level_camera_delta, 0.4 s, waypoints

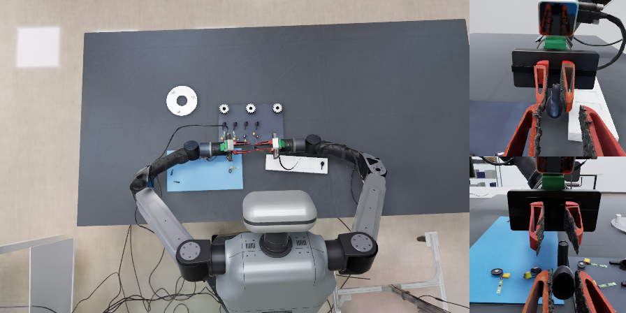R 98 1390 227, -100 1 -4, -4 -2 100, 13. L 55 1378 222, 100 0 4, 4 0 -100, 24. Camera 1482, 0 99 13, 100 0 0

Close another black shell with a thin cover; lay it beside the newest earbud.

R517511529542495474487 L476514486534506534501
